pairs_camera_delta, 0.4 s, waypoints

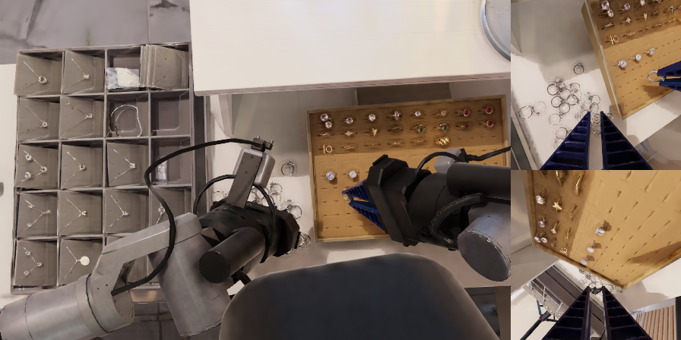R 137 38 1029, -46 -11 88, 43 84 34, 18. L 33 58 1046, 40 -23 89, 91 25 -34, 14. Camera 1113, 0 -22 -97

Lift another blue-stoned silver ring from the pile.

R: position x=+3 y=-2 z=-1 rotation rx=+20.7 ry=+6.4 rz=-40.8 grip=-7 | L: position x=-6 y=-5 z=+18 rotation rx=-3.8 ry=-5.2 rz=+8.8 grip=-1
